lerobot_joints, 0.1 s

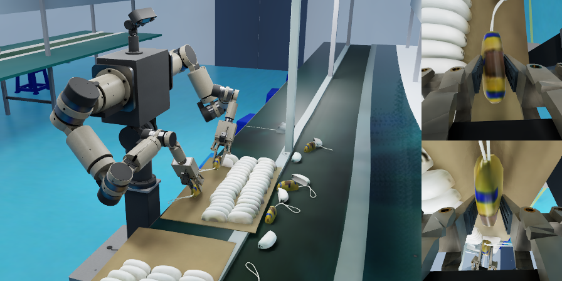R joints 144 -72 10 109 54 -66 -5, 313 -111 42, 9 54 -84, -100 2 -10, 27. L joints -116 -85 150 -111 -43 88 10, 327 110 71, -8 -53 -84, -99 -7 14, 27. Camera 948 -1674 861, -32 88 -34, 94 34 0
{"right_j1.pos": 144.1, "right_j2.pos": -72.1, "right_j3.pos": 10.5, "right_j4.pos": 108.6, "right_j5.pos": 54.1, "right_j6.pos": -65.9, "right_j7.pos": -4.8, "right_grip.pos": 36, "left_j1.pos": -115.9, "left_j2.pos": -84.7, "left_j3.pos": 149.5, "left_j4.pos": -110.9, "left_j5.pos": -43.2, "left_j6.pos": 88.1, "left_j7.pos": 10.2, "left_grip.pos": 35}

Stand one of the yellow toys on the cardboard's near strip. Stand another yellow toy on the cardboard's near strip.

{"right_j1.pos": 143.5, "right_j2.pos": -72.1, "right_j3.pos": 10.4, "right_j4.pos": 108.5, "right_j5.pos": 53.6, "right_j6.pos": -65.7, "right_j7.pos": -5.0, "right_grip.pos": 0, "left_j1.pos": -114.4, "left_j2.pos": -84.5, "left_j3.pos": 149.7, "left_j4.pos": -109.6, "left_j5.pos": -42.1, "left_j6.pos": 86.5, "left_j7.pos": 11.6, "left_grip.pos": 0}
